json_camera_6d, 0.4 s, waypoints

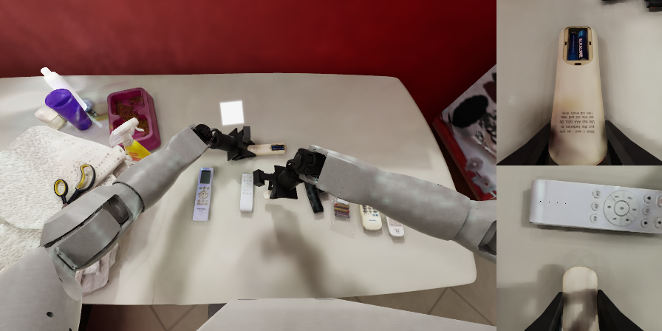R 79 89 802, -39 46 80, -4 -87 49, 28. L 15 -58 914, 82 18 54, 5 92 -39, 44. Base. Head 0 64. Camera 811, 0 -43 -90
{"right": {"position": [0.079, 0.089, 0.802], "rotation": [-0.921, -0.154, -0.358, -0.043, -0.873, 0.485], "gripper": 0.028}, "left": {"position": [0.015, -0.058, 0.914], "rotation": [0.565, -0.347, -0.748, 0.054, 0.921, -0.386], "gripper": 0.044}, "base": [0.000, 0.000, 0.000], "head": [0.000, 1.125]}

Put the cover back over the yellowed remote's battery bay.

{"right": {"position": [0.089, 0.026, 0.812], "rotation": [-0.912, -0.151, -0.382, -0.044, -0.889, 0.456], "gripper": 0.017}, "left": {"position": [0.016, -0.058, 0.914], "rotation": [0.565, -0.348, -0.748, 0.054, 0.921, -0.387], "gripper": 0.000}, "base": [0.000, 0.000, 0.000], "head": [0.000, 1.127]}
